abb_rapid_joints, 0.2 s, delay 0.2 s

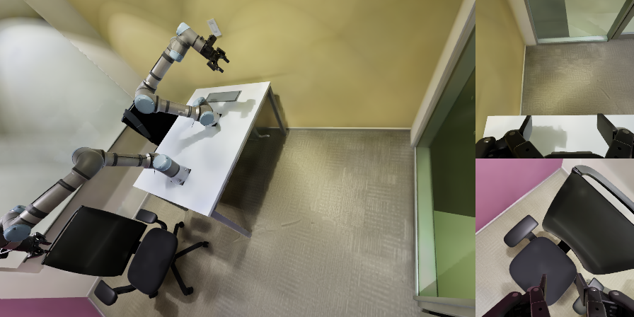R joints -186 -119 -51 -91 75 34, -275 -991 363, -28 -12 -95, -74 66 13, 44. L joints -44 -53 -110 -85 70 42, 373 344 425, 49 2 -87, 1 -100 -1, 88. Camera 1159 -544 970, -56 37 -74, 82 38 -42
T_ROB_R: MoveAbsJ [-185.5,-119.1,-51.1,-90.6,75.0,33.8], vmax, fine, tool0;
T_ROB_R: g_MoveTo 44.0;
T_ROB_L: MoveAbsJ [-43.6,-52.7,-110.1,-85.2,70.1,41.6], vmax, fine, tool0;
T_ROB_L: g_MoveTo 87.5;

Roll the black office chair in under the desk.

T_ROB_R: MoveAbsJ [-201.8,-131.1,-40.9,-85.1,83.6,48.3], vmax, fine, tool0;
T_ROB_R: g_MoveTo 44.1;
T_ROB_L: g_MoveTo 87.6;
